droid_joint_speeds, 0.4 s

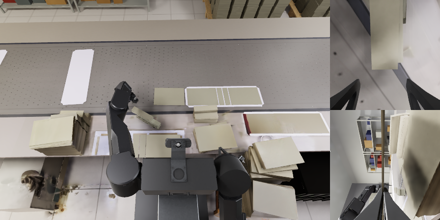R joints 40 7 -20 -110 -109 17 34, 224 -278 131, 95 30 1, 1 1 -100, 2. L joints 73 -15 -114 18 -33 -52 65, 570 294 71, -14 -22 -96, -85 52 0, 63. Camera -159 43 1249, 50 0 -86, 0 -100 -1

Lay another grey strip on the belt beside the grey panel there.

[0.00, 0.00, 0.00, 0.00, 0.00, 0.00, 0.00, 1.00, -0.08, 0.06, 0.03, -0.13, -0.08, 0.09, 0.01, 0.36]
